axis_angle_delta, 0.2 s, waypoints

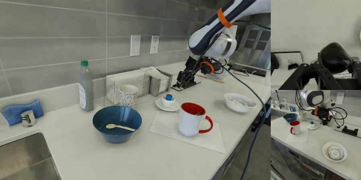R 610 -192 89, 30 -1 -95, 3 100 0, 47. Camera 220 506 393, 67 -61 -43, -64 -76 8

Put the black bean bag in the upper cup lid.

position: -3.5 -2.1 1.1; rotation: 0.14 -0.97 -0.19 1.3; gripper: 0.7
